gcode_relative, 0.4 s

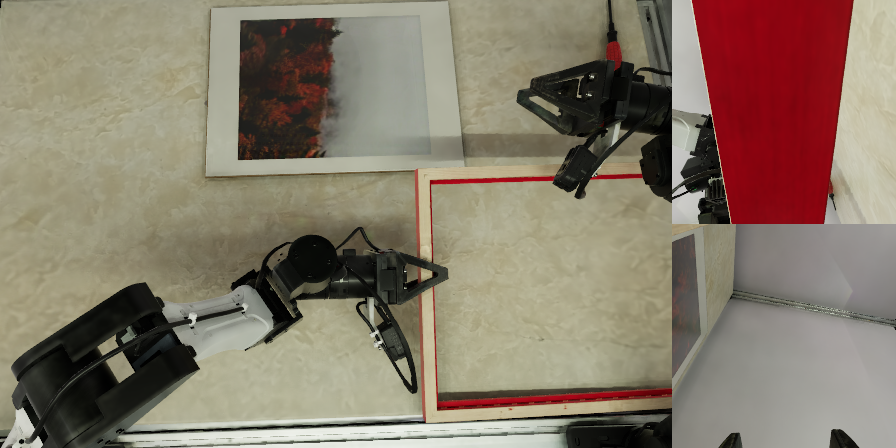R 439 -241 201, 20 98 -1, -20 5 98, 46. L 241 -126 83, 1 -99 -10, 25 10 -96, 19. Camera 141 9 758, 25 -1 -97, -4 -100 0

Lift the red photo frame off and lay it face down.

T1 G91 G1 X0.7 Y0.0 Z-0.3 A0.1 B0.6 C-0.1 S45.9
T2 G91 G1 X0.6 Y-2.8 Z-20.7 A4.8 B7.2 C1.9 S34.4
